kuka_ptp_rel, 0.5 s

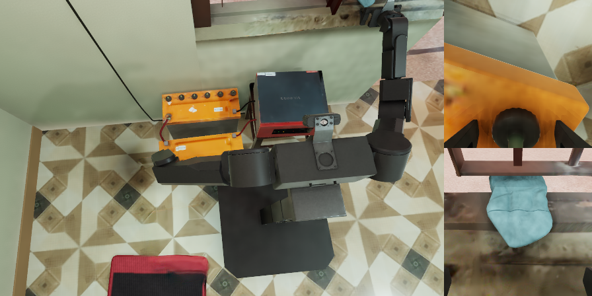R joints -47 35 11 -76 -37 -1 57, 647 -401 938, 89 0 -47, 1 -100 1, 99. L joints 16 -49 -69 32 -85 7 32, 203 560 395, 0 -1 -100, -37 93 -1, 57. Camera -165 293 1837, 29 -2 -96, -8 -100 0

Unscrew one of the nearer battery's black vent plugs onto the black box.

R: GRIP(99.7)
L: PTP_REL {A1 0.21, A2 0.15, A3 0.03, A4 0.32, A5 0.04, A6 -1.01, A7 0.14}
L: GRIP(30.9)
